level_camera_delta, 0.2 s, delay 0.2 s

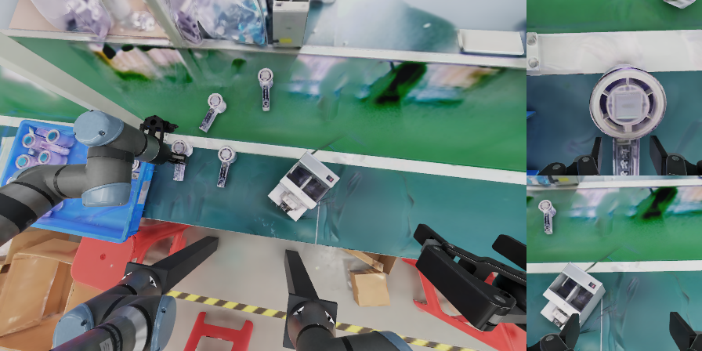R 222 237 -41, 6 88 47, 99 0 -14, 88. L -356 619 143, 0 100 0, 99 0 -15, 50. Camera 654, -6 99 14, 100 7 0

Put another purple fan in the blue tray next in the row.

R500500500500500500501 L499508498500499500459
